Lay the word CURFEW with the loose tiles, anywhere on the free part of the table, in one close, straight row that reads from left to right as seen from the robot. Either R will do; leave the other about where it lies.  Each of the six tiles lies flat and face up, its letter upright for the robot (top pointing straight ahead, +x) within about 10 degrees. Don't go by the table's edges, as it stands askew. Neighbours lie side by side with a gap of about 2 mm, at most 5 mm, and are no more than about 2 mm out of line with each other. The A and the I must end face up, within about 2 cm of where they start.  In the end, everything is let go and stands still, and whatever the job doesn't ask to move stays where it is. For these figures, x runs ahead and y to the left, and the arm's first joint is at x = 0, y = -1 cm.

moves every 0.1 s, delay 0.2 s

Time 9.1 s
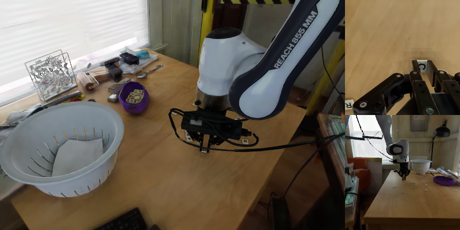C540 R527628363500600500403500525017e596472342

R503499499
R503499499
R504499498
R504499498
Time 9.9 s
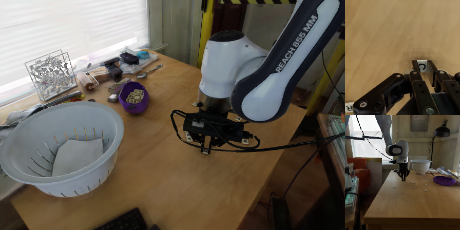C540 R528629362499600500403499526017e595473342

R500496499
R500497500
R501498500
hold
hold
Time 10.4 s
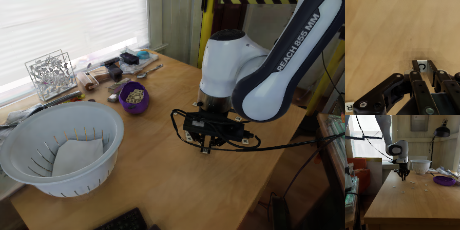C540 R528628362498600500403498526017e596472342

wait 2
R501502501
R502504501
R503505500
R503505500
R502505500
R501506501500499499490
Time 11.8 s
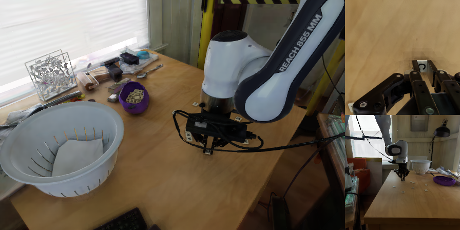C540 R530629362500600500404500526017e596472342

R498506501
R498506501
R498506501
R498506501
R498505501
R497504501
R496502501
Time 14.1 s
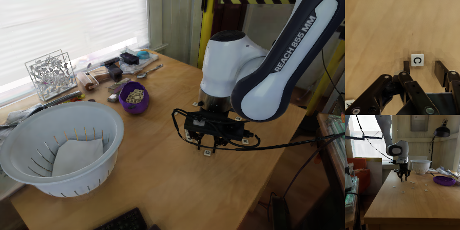C540 R529627366499600501404499528042e596472343

R517478565499521500500
R517487564499522500500
R516494562499521500500
R513501551498517499500
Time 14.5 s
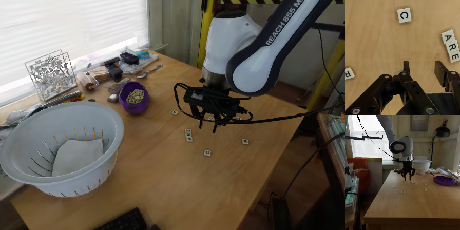C540 R532622386497600502411497545042e600470347

R510507542498515499500
R506512531499511499500
R504515523499508499500
R502514515499505499500
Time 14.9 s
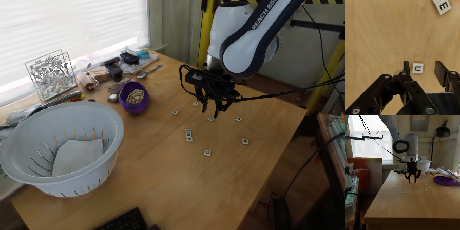C540 R536622400497600502419496559042e600471352

R500512510499503499500
R499509506
R499506503
R499503502
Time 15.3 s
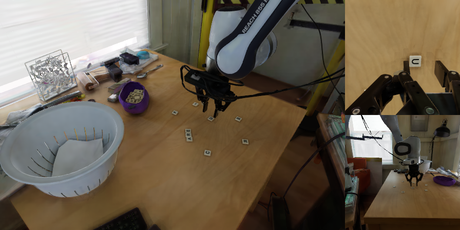C540 R537625404498600502422497562042e597474354

R499501502
R499499502
R500499502
R500499502
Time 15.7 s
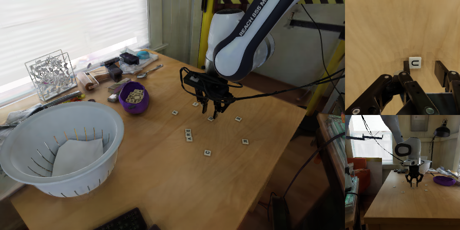C540 R536627404498600501422498563042e596475355

R500499502
hold
hold
hold
hold
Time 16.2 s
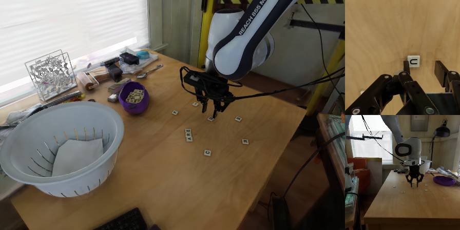C540 R536627405498600501422497563042e596475355

R502502498
R503505497500500499500
R504505497
R505507497
R506508497499500498500
R506507497
R506507497
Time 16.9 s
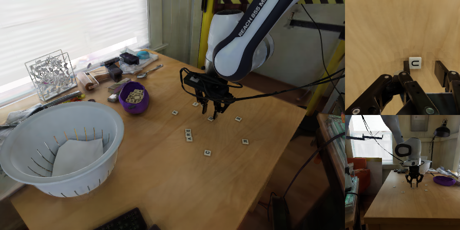C540 R537628404499600501422498562042e595475355

R505506498
R504505498
R503503499
R503502499
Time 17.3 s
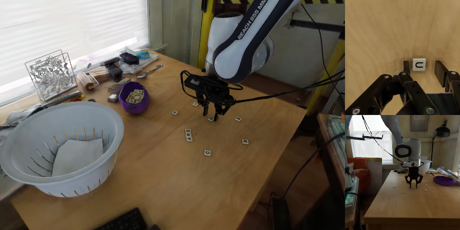C540 R538629403499600500422500562042e595476355

R502501499
R502501500
R502501500
R502501500
R502501500
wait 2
R501500499500500500464
R500500500500500500464
R500500500500500500467
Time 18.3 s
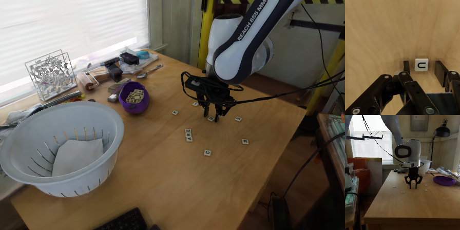C540 R538630403500600500422500562039e595476356

R500500500500500500477
R500493498500500500486
R500485497500500500489
R498475488500497500489
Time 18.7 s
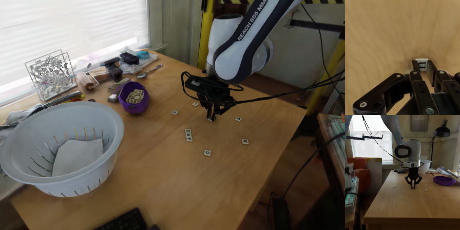C540 R538630403500600500422500562017e595476355

R496466478500493500489
R493463459500487500490
R493465442500482499490
R493474431500479498490
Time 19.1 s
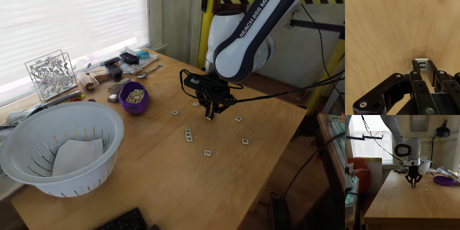C540 R535626400498600501419498558017e597474353

R493484426500477498490
R495495433500480498490
R496503444500482498490
R498509463501486499490
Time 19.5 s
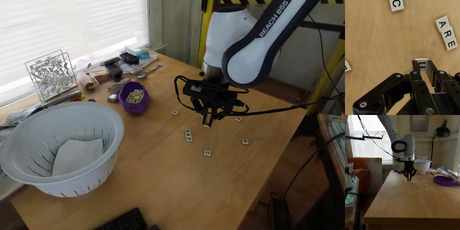C540 R531621379498600500408498540017e600470346

R499512476501489500490
R500512489502493500490
R500513495502495499490
R500511499501497499490
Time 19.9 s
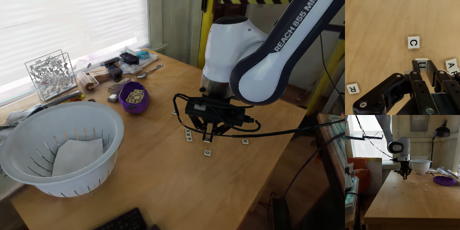C540 R530623369498600499404498529017e600470343

R499508500
R498505501
R498502501
R497501501
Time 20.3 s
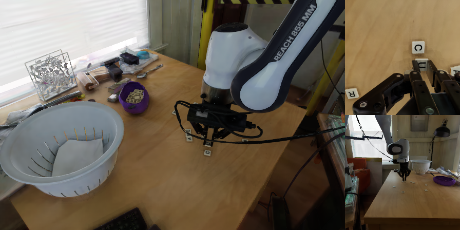C540 R531626368498600500404498527017e598471343

R497501501
R497501501
R497501501
R497501502
R498501502
R499501501
hold
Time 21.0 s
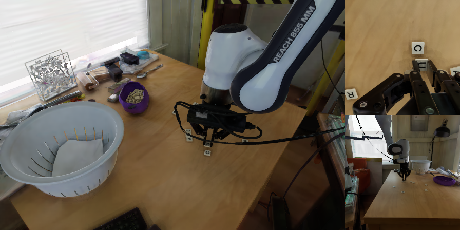C540 R530627368498600500403498526017e597471343

hold
hold
hold
R501501500
